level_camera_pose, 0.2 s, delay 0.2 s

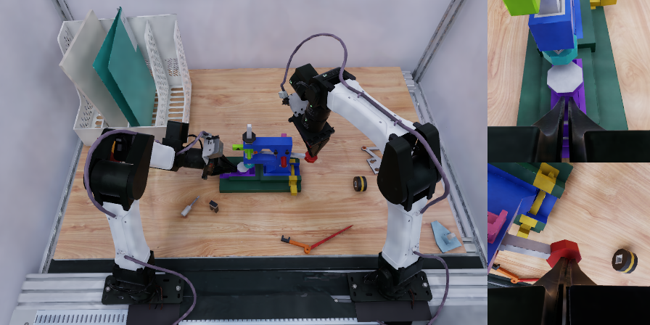R 179 793 534, -7 99 11, 87 0 50, 0. L -37 871 527, 98 22 0, -3 11 -99, 0. Camera 920, -1 85 53, 100 1 0
R545698383493599511587500550000 L491718382598522500497511401000

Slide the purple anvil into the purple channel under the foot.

L494718382597523500497512401000
